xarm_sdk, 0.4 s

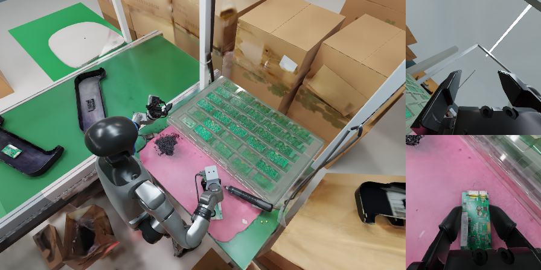R 257 -157 20, 38 61 -69, 84 -54 -2, 47. L 308 181 228, 39 -49 78, -75 32 58, 67. Camera -54 -431 1000, 39 40 -83, 71 -70 0
right.set_servo_cartesian([257.2, -157.0, 20.2, -178.4, -46.1, 55.9])
right.set_gripper_position(483)
left.set_servo_cartesian([308.3, 180.6, 227.7, 36.8, -13.8, 56.5])
left.set_gripper_position(700)

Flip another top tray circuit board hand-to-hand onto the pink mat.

right.set_servo_cartesian([259.9, -164.2, 19.7, -179.4, -45.5, 55.0])
right.set_gripper_position(374)
left.set_servo_cartesian([308.3, 181.2, 227.9, 36.8, -13.9, 56.5])
left.set_gripper_position(709)
